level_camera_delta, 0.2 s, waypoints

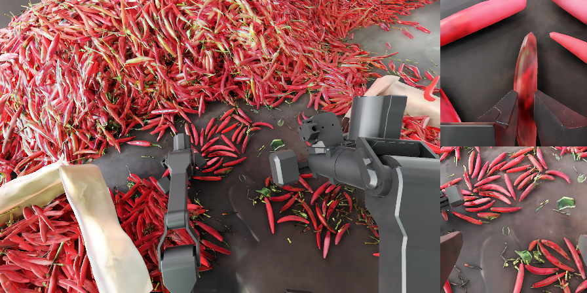R 170 388 244, -24 74 63, 95 4 31, 86. L -148 737 353, -20 95 25, 74 -2 67, 10. Camera 753, 0 83 56, 100 0 0

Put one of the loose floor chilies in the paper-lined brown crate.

R500500500500501500500 L500492500501500500499
